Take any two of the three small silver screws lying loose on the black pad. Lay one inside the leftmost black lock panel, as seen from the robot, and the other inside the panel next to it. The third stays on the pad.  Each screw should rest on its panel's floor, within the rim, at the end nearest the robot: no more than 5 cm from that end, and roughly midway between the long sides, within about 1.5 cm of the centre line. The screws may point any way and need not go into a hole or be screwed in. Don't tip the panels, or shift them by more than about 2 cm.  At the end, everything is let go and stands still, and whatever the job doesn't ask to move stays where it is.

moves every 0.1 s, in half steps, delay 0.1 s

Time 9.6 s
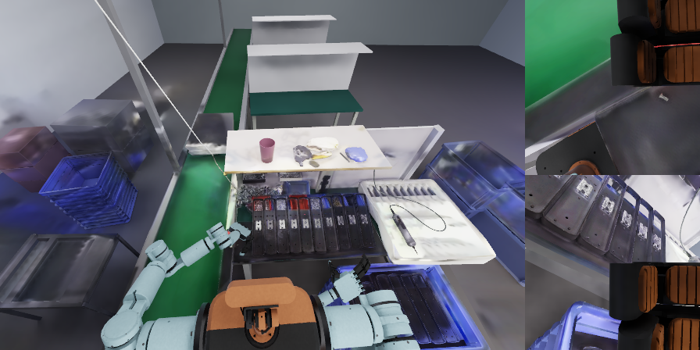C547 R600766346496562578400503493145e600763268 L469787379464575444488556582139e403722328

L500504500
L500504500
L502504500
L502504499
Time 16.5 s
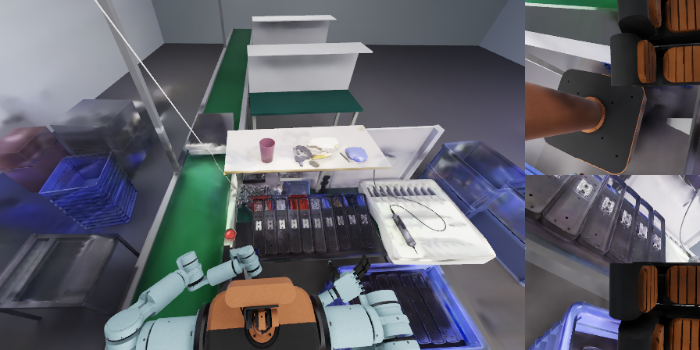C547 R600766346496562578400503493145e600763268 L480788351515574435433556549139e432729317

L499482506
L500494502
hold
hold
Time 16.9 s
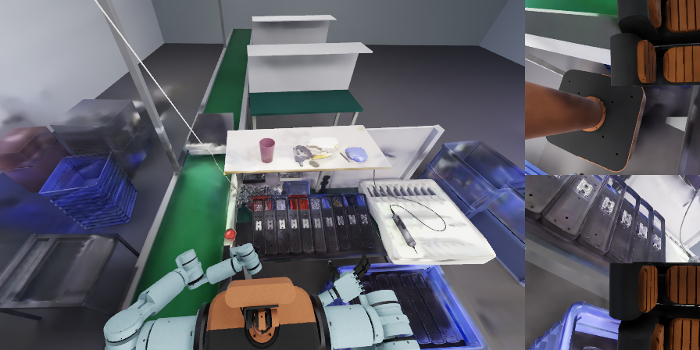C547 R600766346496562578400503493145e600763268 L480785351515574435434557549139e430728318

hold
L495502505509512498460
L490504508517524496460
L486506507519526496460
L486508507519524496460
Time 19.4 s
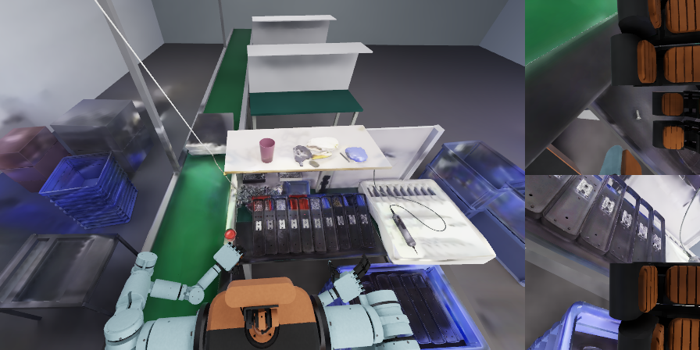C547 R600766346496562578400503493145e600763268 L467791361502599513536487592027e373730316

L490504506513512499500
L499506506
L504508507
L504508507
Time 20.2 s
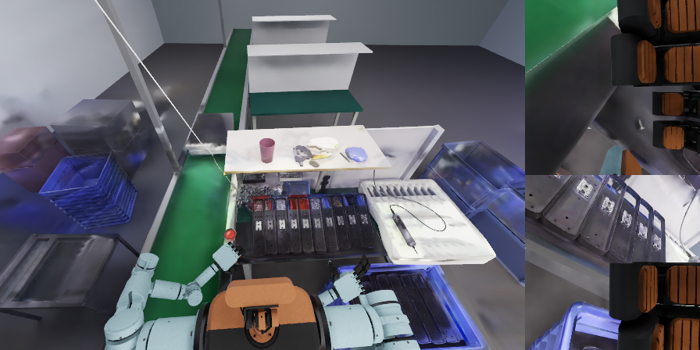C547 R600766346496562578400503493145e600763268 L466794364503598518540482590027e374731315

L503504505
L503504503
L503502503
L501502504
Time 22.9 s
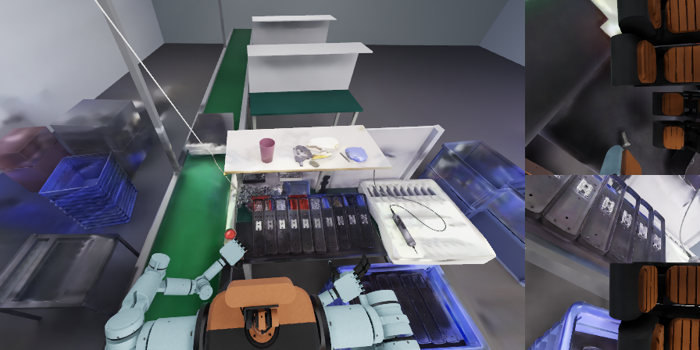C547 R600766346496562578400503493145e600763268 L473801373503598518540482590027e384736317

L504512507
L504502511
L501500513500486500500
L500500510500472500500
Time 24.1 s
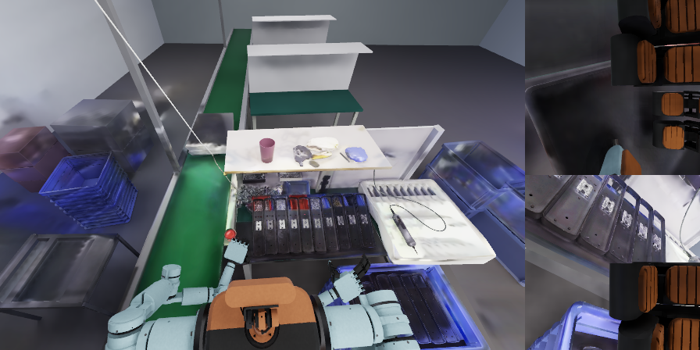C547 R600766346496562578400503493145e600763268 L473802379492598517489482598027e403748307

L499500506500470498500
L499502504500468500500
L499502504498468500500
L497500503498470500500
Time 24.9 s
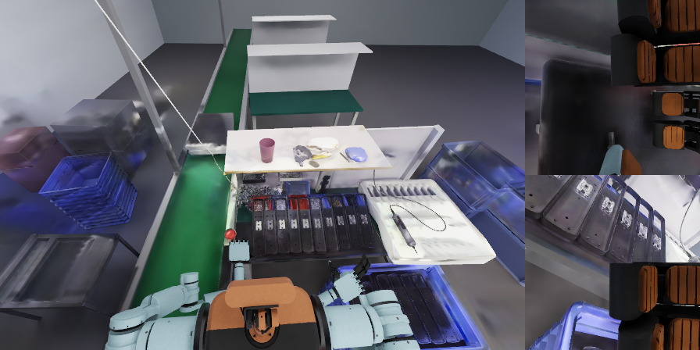C547 R600766346496562578400503493145e600763268 L472801380488598514458483589027e424749301

L500476498
L500486500
hold
hold
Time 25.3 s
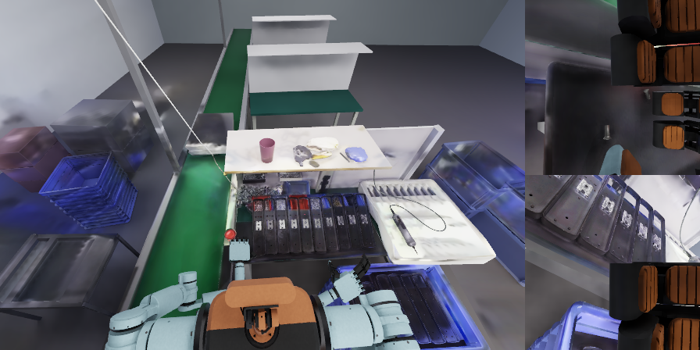C547 R600766346496562578400503493145e600763268 L473798380489598513457483589027e420749303

hold
L499490496501516502495
L497478493503530503495
L493480496503534503500
L493486496503534503500
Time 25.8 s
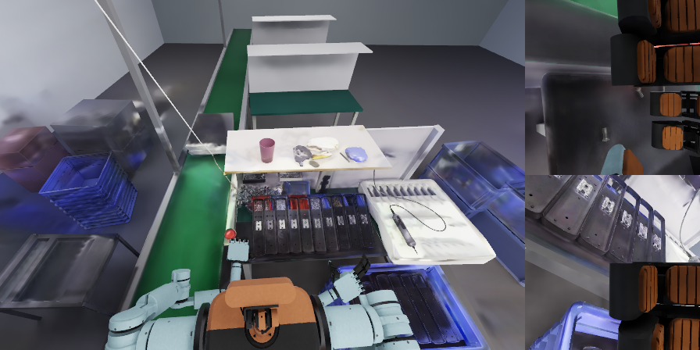C547 R600766346496562578400503493145e600763268 L472795378490598517475481595024e409748306

L491488496503532503500
L491490496503532505500
L491494496503532505500
L493494496503532505500
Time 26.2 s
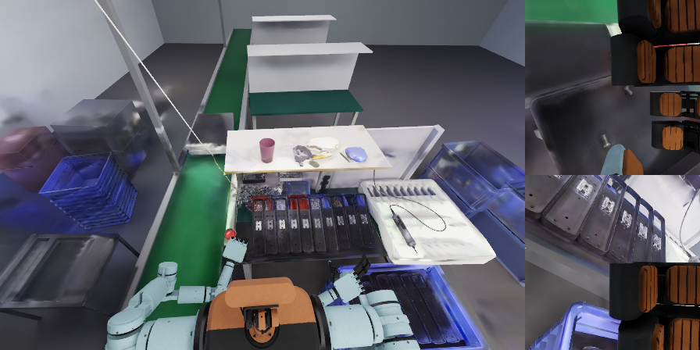C547 R600766346496562578400503493145e600763268 L471794377493598521500479598024e394743312

L491498496503534505500
L493500496505534503500
L490504498505532505500
L491506496505532505500
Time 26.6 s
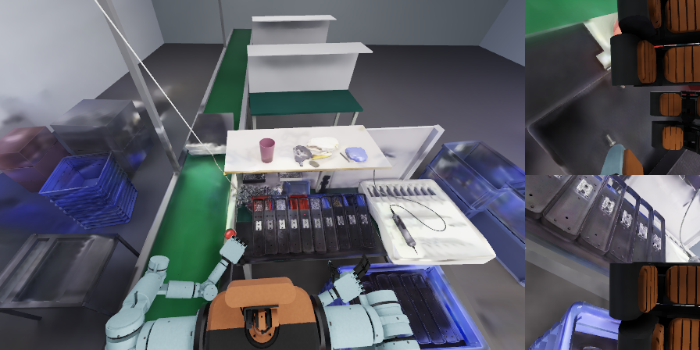C547 R600766346496562578400503493145e600763268 L471793375497597524526477594024e384737316

L492506498505530505500
L494508499503526505500
L494506499503520505500
L496508499503514503500
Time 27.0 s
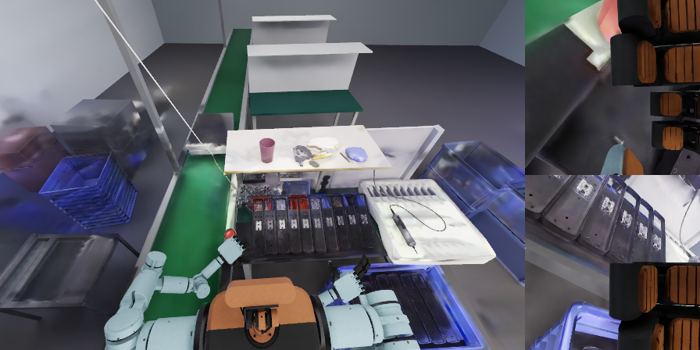C547 R600766346496562578400503493145e600763268 L470795374500596527545476586024e381732318

L498508500501512502500
L498508500501510502500
L498506500502510500500
L499506498502508500500
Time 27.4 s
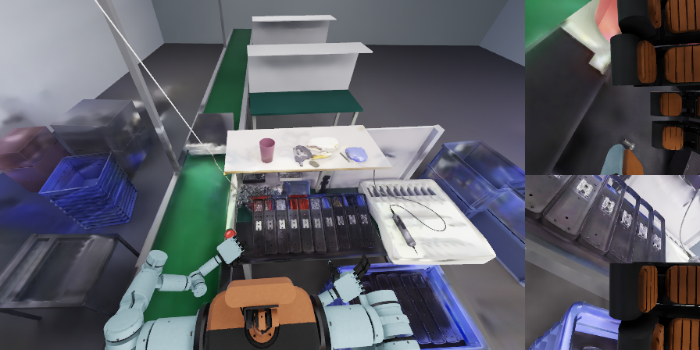C547 R600766346496562578400503493145e600763268 L469797374501596527552476582024e381731319

L500504500501508502500
L500504500501508502500
L500502502
L500504500
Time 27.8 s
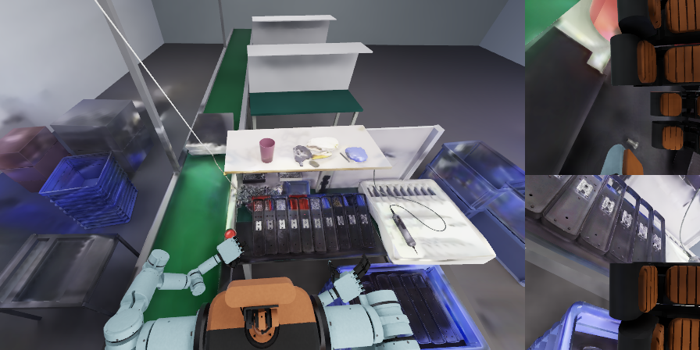C547 R600766346496562578400503493145e600763268 L469798374501596529556476579024e382731320

L502504500
L502504500
L502504500
L501504502
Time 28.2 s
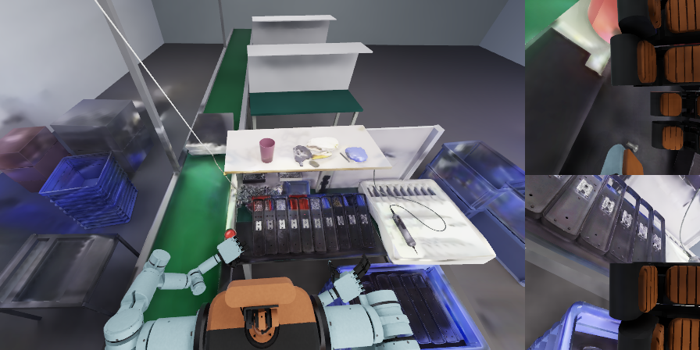C547 R600766346496562578400503493145e600763268 L469798375501596529556475579024e383731320

L501504502
L502504500
L502504500
L501504502
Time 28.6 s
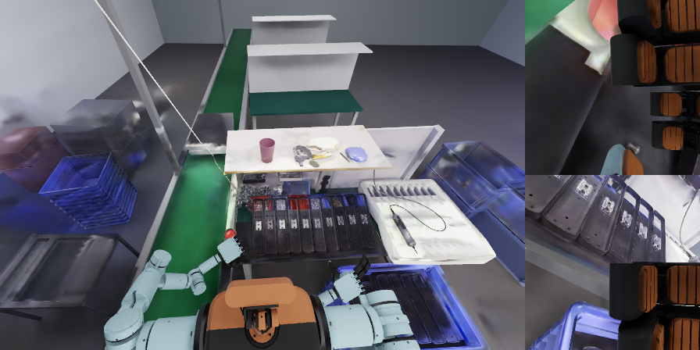C547 R600766346496562578400503493145e600763268 L469799375501596529556475579024e384732320

hold
hold
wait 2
L502502500
L504504501
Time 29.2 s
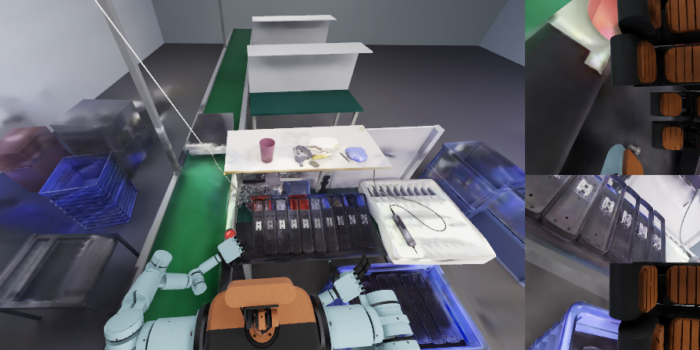C547 R600766346496562578400503493145e600763268 L469799376501596529556475579024e384732320

L504504499
L504504501
L504504501
L504504501
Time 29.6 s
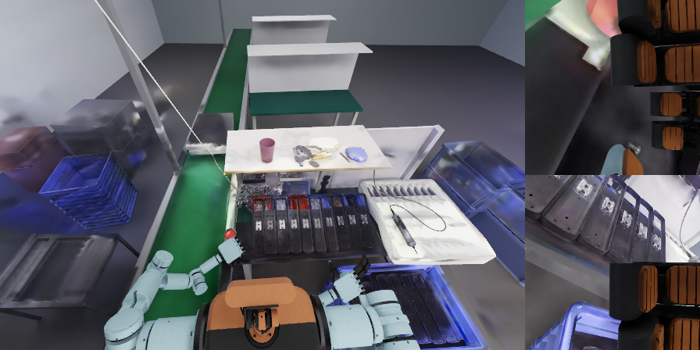C547 R600766346496562578400503493145e600763268 L470800376501596529556475579024e385733320

L504504501
L501504502
L501504502
L501504502
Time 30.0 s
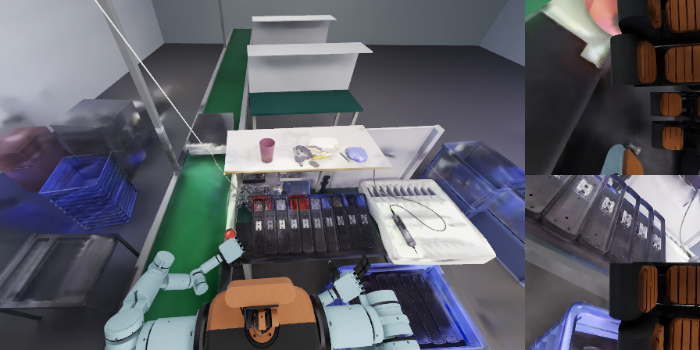C547 R600766346496562578400503493145e600763268 L470801376501596529556475579024e386733320

L502504500
L502504500
L500504500
L500506500
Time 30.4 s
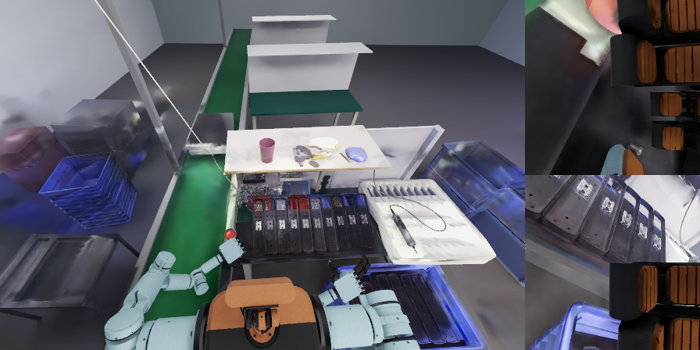C547 R600766346496562578400503493145e600763268 L471802376501596529556475579024e387734319

hold
hold
hold
hold
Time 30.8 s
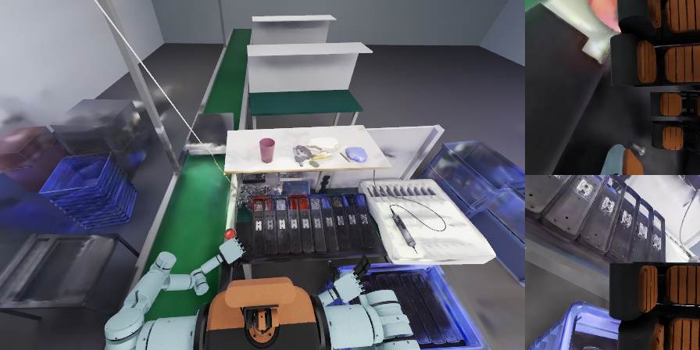C547 R600766346496562578400503493145e600763268 L471802376501596529556475579024e388734319

hold
hold
L500502500
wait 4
L500502500
L500504500
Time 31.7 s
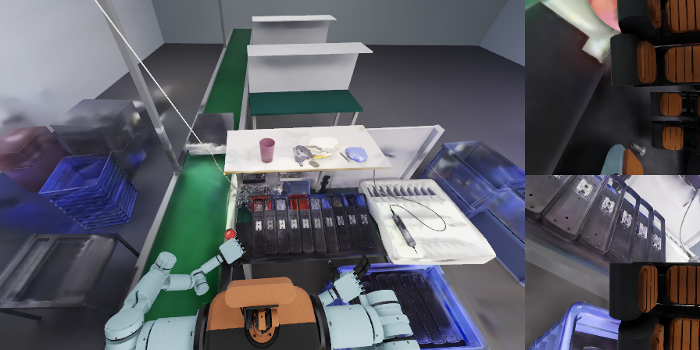C547 R600766346496562578400503493145e600763268 L471803376501596529556475579024e388735319

hold
hold
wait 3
L500502500
hold
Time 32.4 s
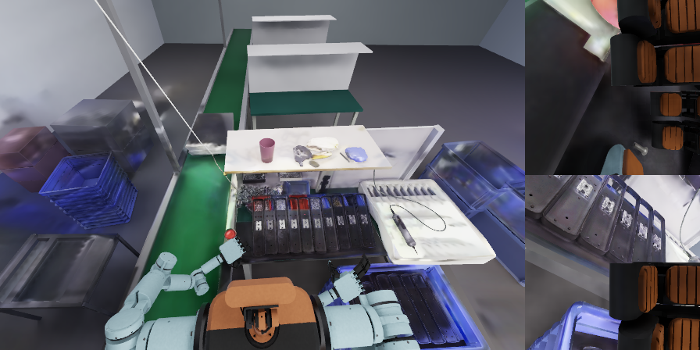C547 R600766346496562578400503493145e600763268 L471803376501596529556475579024e388735319

hold
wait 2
L500502500
L500504500
hold
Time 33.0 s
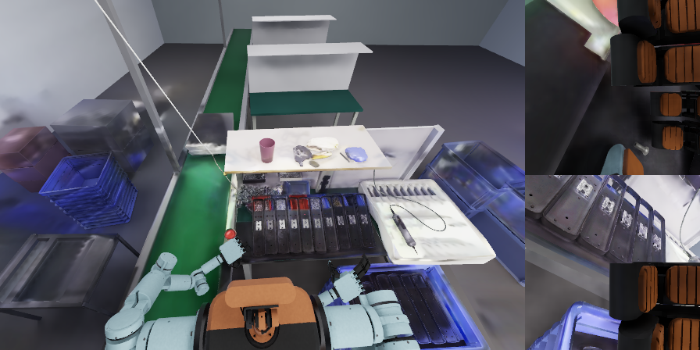C547 R600766346496562578400503493145e600763268 L471803376502596529556475579024e388735319

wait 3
L500498502
L501494502
L504496501
L503498503
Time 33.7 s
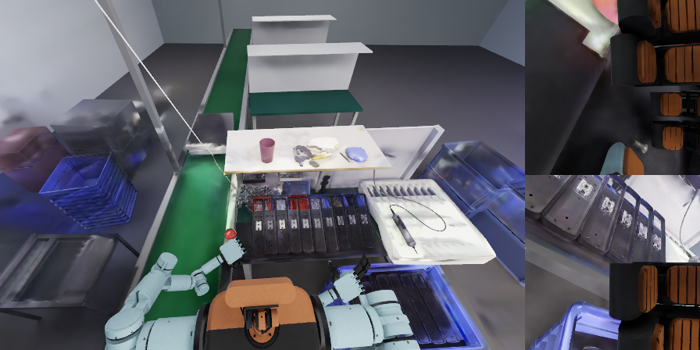C547 R600766346496562578400503493145e600763268 L471803376502596529556475579023e389735319

L503500503
L502504500
L500504500
L500504500
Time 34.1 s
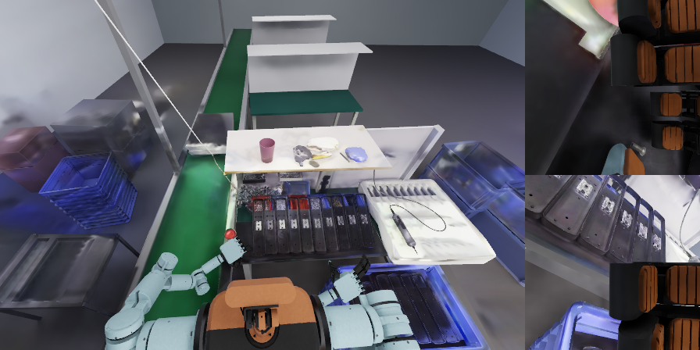C547 R600766346496562578400503493145e600763268 L471803377501596529556475579023e389735319

hold
hold
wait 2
L500502500500500500488
L501502502500500500488
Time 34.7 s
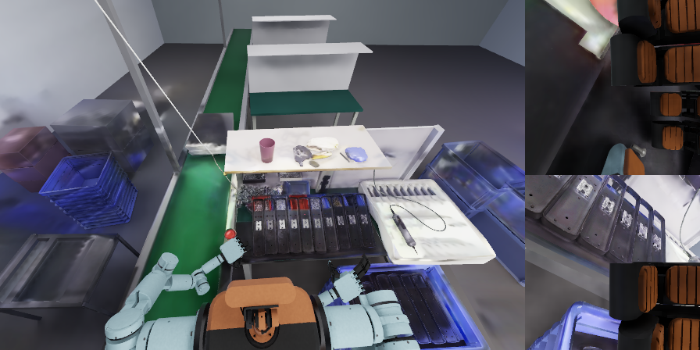C547 R600766346496562578400503493145e600763268 L471804377502596529556475579013e390736319

L501504502
L501504502
L502504500
L502504500
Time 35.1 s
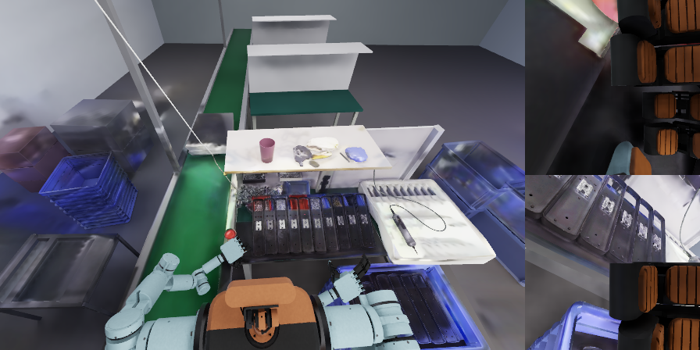C547 R600766346496562578400503493145e600763268 L472804377501596529556475579009e391736318

hold
hold
hold
hold
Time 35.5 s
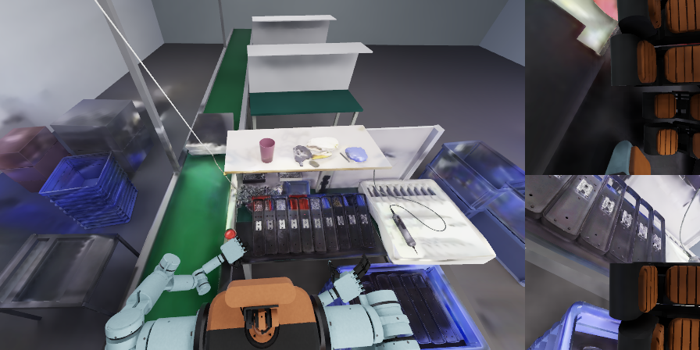C547 R600766346496562578400503493145e600763268 L472805377502596529556475579009e391737318

L500502500500500500495
L500504500
L500504500
L500504500500500500505
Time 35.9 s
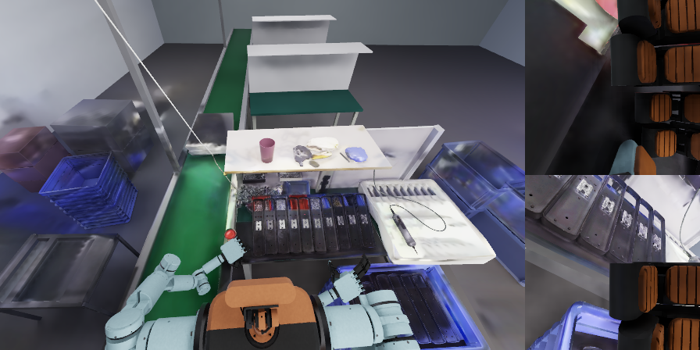C547 R600766346496562578400503493145e600763268 L472805377502596529556475579003e392737318

L500504500500500500505
hold
hold
hold
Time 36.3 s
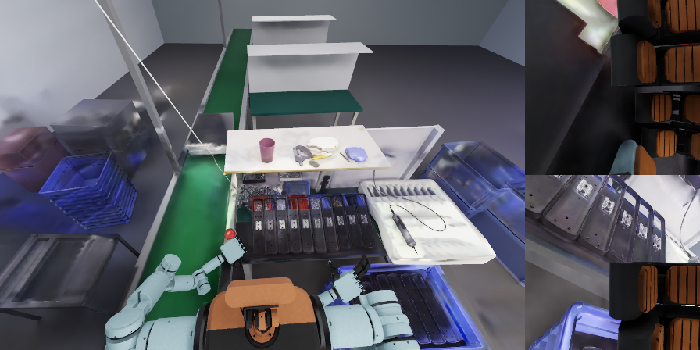C547 R600766346496562578400503493145e600763268 L472805378502596529556475579003e392737318

hold
L500500500
L500498500
L500496500
L500494500
L500492500
L498490501
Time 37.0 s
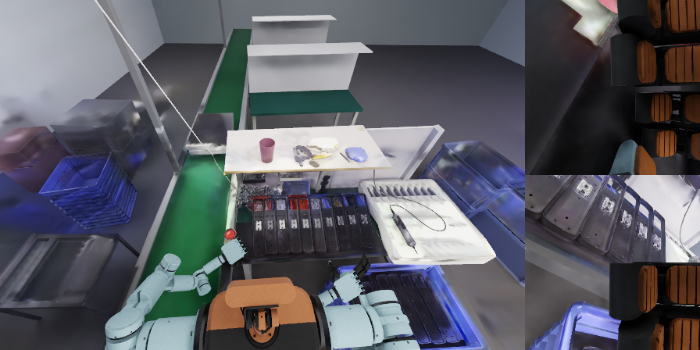C547 R600766346496562578400503493145e600763268 L473805376502596529557475578003e391736318

L500490502
L501488502
L506488501
L508488500
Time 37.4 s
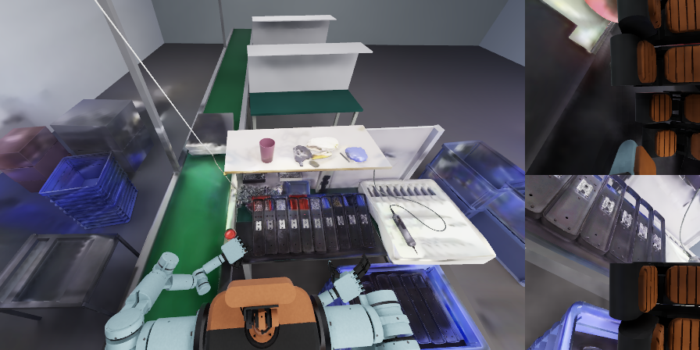C547 R600766346496562578400503493145e600763268 L473803376502596529557475578003e390735319

L509490498
L511490498
L508494500
L504496501
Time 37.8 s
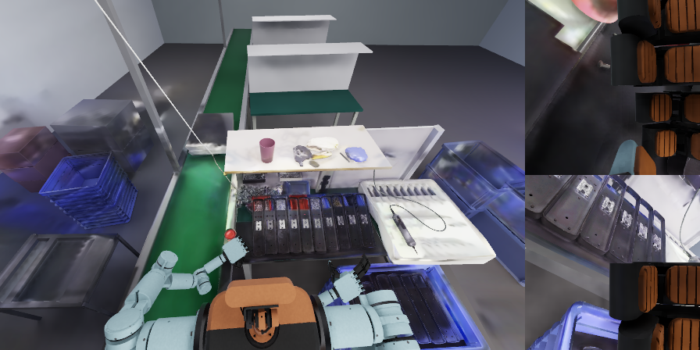C547 R600766346496562578400503493145e600763268 L475800376502596529557475579003e390734320

L504498499
L504498499
L504498501
L502498500
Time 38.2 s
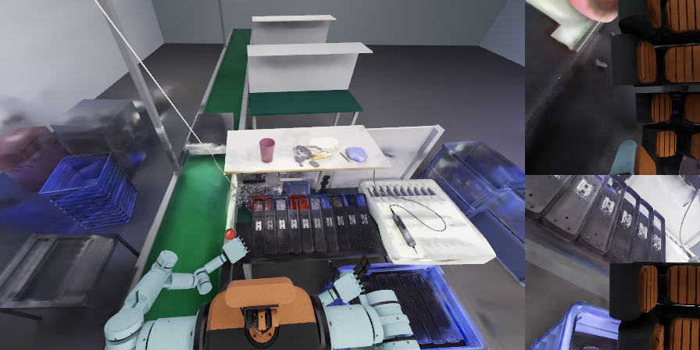C547 R600766346496562578400503493145e600763268 L476800376502596529557475579003e390733320

L502498499
hold
L504498501
L504498499
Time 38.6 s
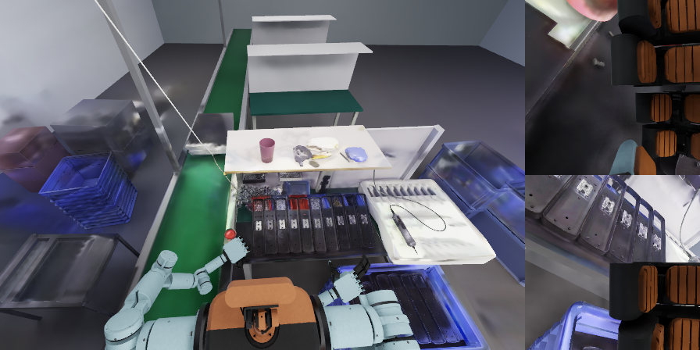C547 R600766346496562578400503493145e600763268 L477800376502596529557475579003e390733320

hold
hold
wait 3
L504494501
L506490501500498500500
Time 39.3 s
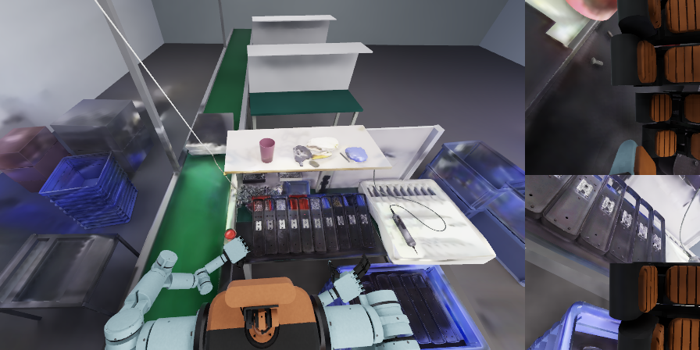C547 R600766346496562578400503493145e600763268 L477799376502596529557475579003e390733321

L510482502498496500500
L516478504498494500500
L510486502
L512486501499496498500
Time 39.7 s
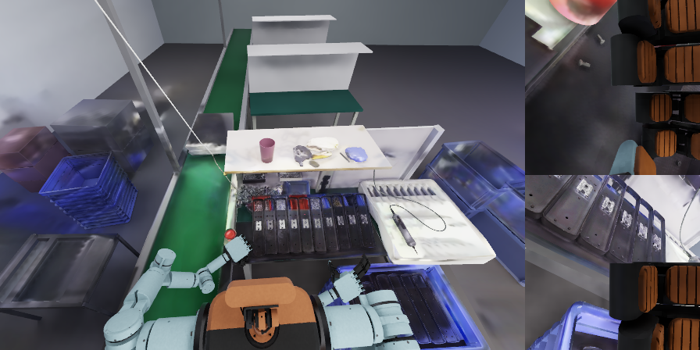C547 R600766346496562578400503493145e600763268 L480795376501596529554476581003e389731322

L516482504500494500500
L516484504
L518484502498496500500
L521484505498494500500
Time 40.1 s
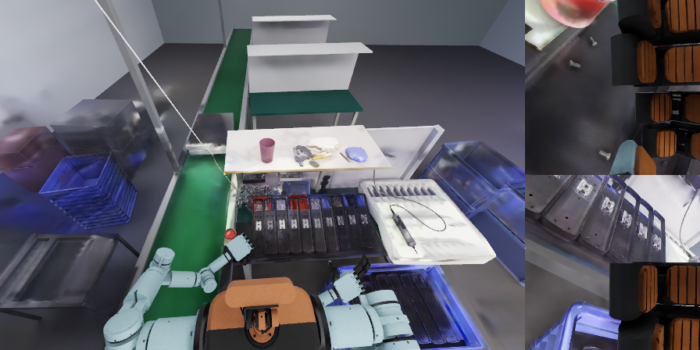C547 R600766346496562578400503493145e600763268 L482793377499596528551476583003e390731322

L522486503
L522488503500496500500
L523486505500494500500
L522488503499494498500
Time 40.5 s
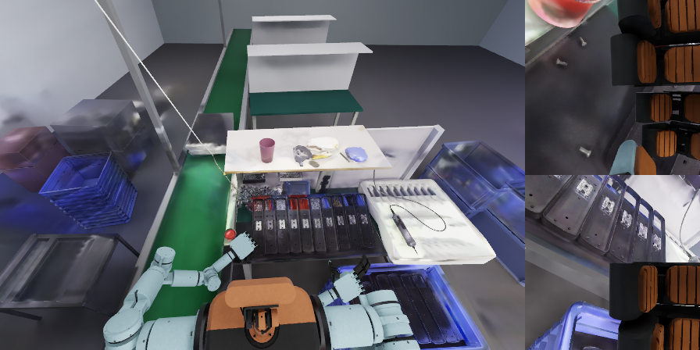C547 R600766346496562578400503493145e600763268 L487790378498596528547477585003e392731323

L522490503
L526492504498496500500
L522492503498494500500
L524492504498494500500
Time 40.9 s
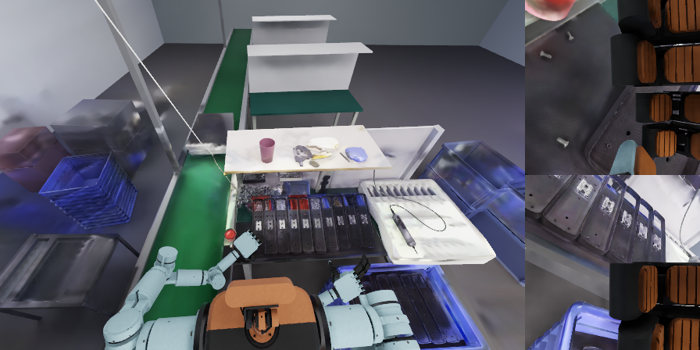C547 R600766346496562578400503493145e600763268 L491787380497596527544477587003e396731323

L525494506
L524494502500496500500
L524496504500494500500
L528498504499494498500
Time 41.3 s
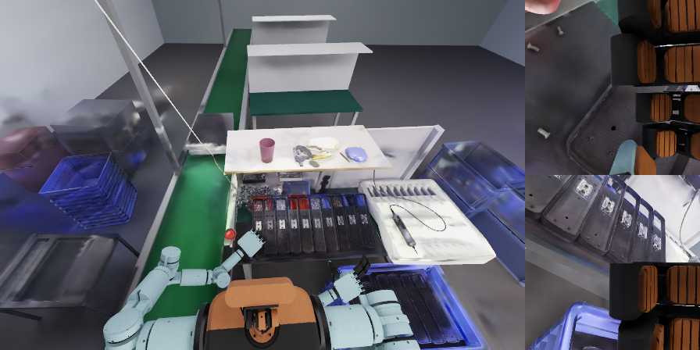C547 R600766346496562578400503493145e600763268 L497786380496596527541477588003e401732323

L524498504
L524500504498496500500
L526500504498494500500
L524500504500494500500
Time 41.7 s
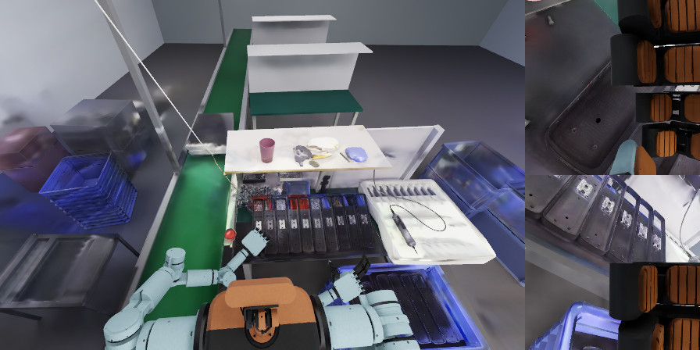C547 R600766346496562578400503493145e600763268 L502786382495597526537478590003e407733322

L522502503500494500500
L522504503498494500500
L520504503
L516504502500496500500
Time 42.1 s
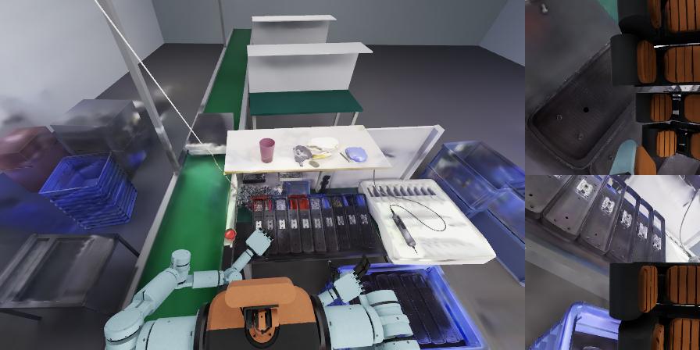C547 R600766346496562578400503493145e600763268 L506787383494597525533478592003e413734320

L514504501
L514506501498496500500
L512508503
L512506501500496500500
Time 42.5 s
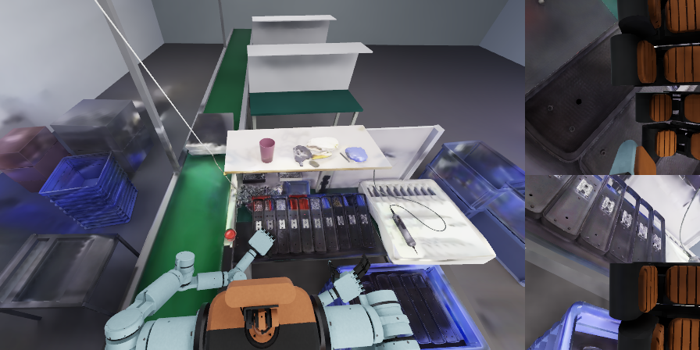C547 R600766346496562578400503493145e600763268 L509788383493597524531479593003e418735318

L510506502
L510504500498496500500
L506504499
L506506499
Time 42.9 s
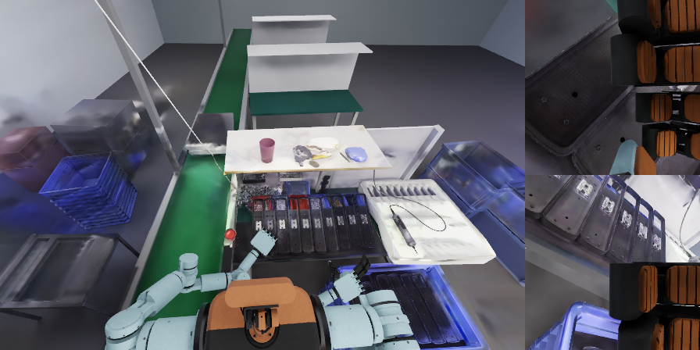C547 R600766346496562578400503493145e600763268 L511789384492597524528479594003e421736317

L504508501
L504506501
L504504501
L504504501
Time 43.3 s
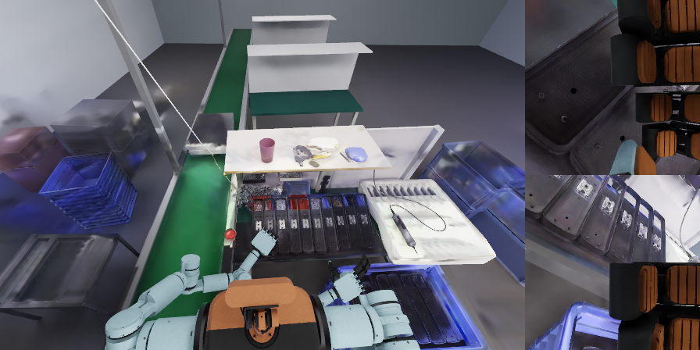C547 R600766346496562578400503493145e600763268 L512790384493597524527479594003e423736315

L502504500e503512488
L502504499e503512488
L504504499
L502504500
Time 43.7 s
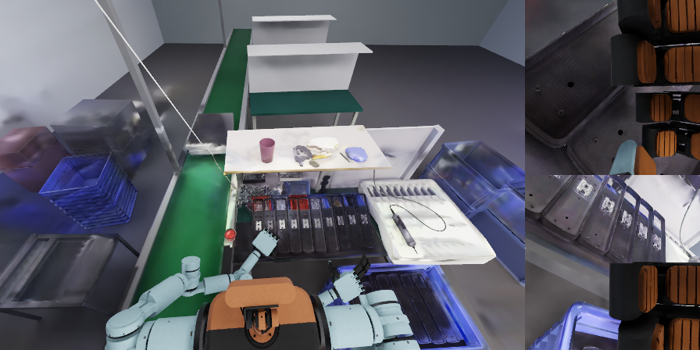C547 R600766346496562578400503493145e600763268 L513791384493597524528479594003e424737314

L502504500
L500504500
L500504500
L502506500
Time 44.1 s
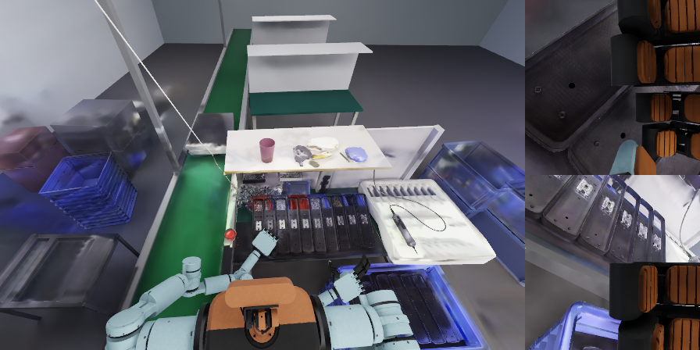C547 R600766346496562578400503493145e600763268 L513792384493597523528479594003e425738313

L502506499
L500504500
L500504500
Le500508492
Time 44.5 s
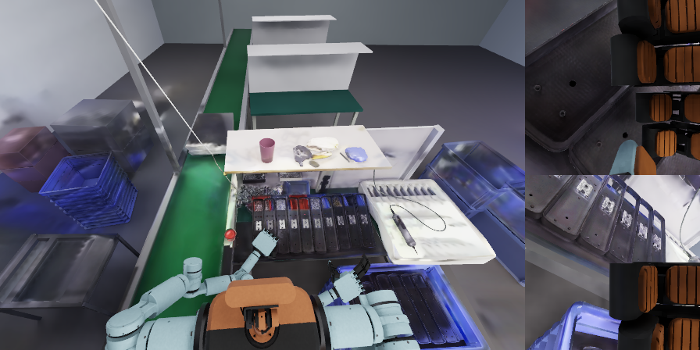C547 R600766346496562578400503493145e600763268 L513793384493597523528479594003e426738313

Le497508493
hold
hold
hold
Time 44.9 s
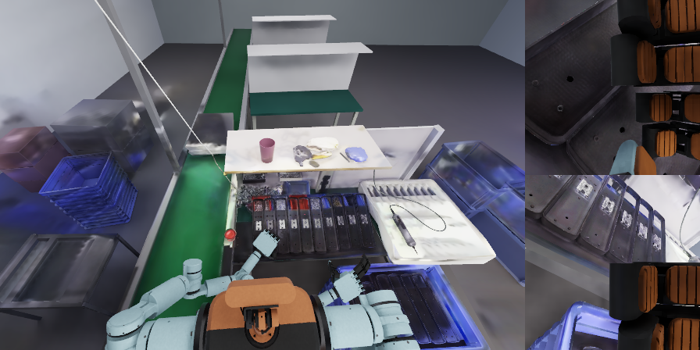C547 R600766346496562578400503493145e600763268 L514792384493597524528479594003e427739312

hold
hold
L500486500500500500540
L500476500500500500540
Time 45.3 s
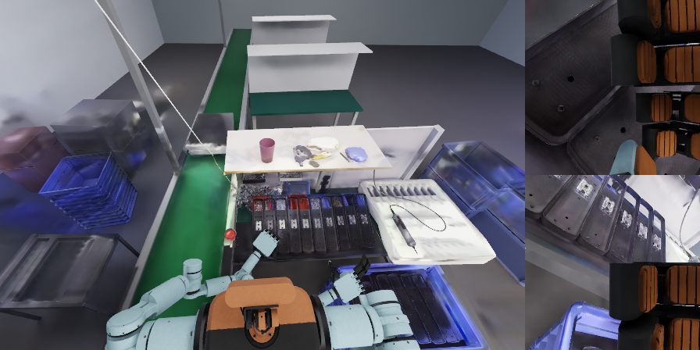C547 R600766346496562578400503493145e600763268 L514792383492597524528479594023e425738312

L500472500500500498540
L500472500500500498540
L500472500500500500540
L500474502500500500540
